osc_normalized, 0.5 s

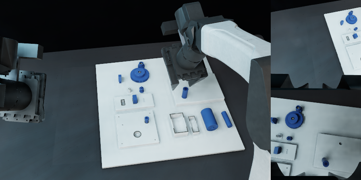R 402 -203 96, 44 8 -90, 13 -99 -2, 48. L 297 169 178, 59 -16 -79, -26 -97 0, 30. Camera -112 -3 708, 64 -9 -76, -15 -99 -2

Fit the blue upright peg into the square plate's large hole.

[0.050, -0.021, -0.150, -0.004, 0.015, -0.024, -0.30, 0.000, 0.000, 0.000, 0.000, 0.000, 0.000, 0.20]
